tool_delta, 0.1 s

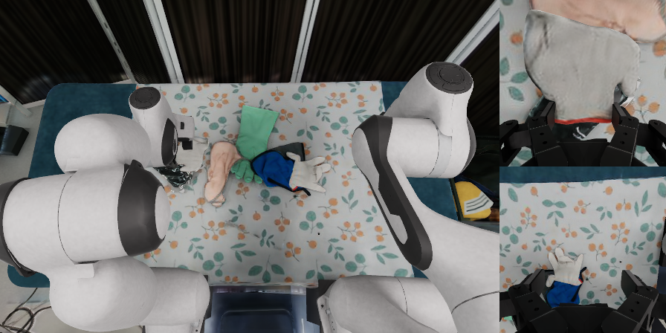R 309 774 322, 1 100 1, -2 1 -100, 85. L -230 1001 421, 0 100 0, 5 0 -100, 61. Camera 1098, 1 93 35, 100 -1 0

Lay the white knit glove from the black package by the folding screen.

L544494502499501507460
